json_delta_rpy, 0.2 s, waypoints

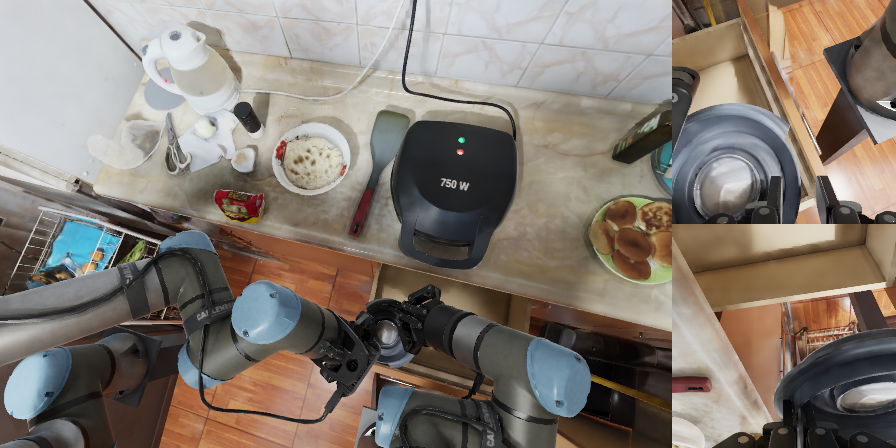R 306 -286 130, 10 61 -79, -99 17 0, 5. L 206 -248 141, -18 -46 -87, -93 37 0, 26. Camera 294 -250 814, 22 18 -96, 25 -96 -13

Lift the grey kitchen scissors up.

{"right": {"grip": 0.00}, "left": {"position": {"x": 3.1, "y": 7.3, "z": 13.1}, "rotation": {"roll": -0.1, "pitch": -0.1, "yaw": 0.1}, "grip": 0.64}}
